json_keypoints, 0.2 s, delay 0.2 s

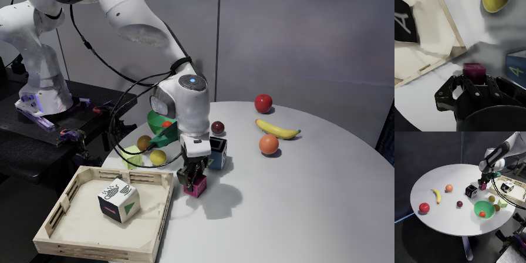R 664 -137 30, 0 0 -100, 20 98 0, 48. Camera 954 -795 721, -32 76 -57, 92 39 0
{"arm": {"points": [663.9, -137.1, 149.8, 657.3, -170.2, 29.8, 670.8, -103.8, 29.9]}}

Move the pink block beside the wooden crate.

{"arm": {"points": [667.0, -136.5, 149.9, 664.5, -150.1, 29.9, 670.0, -123.2, 29.8]}}
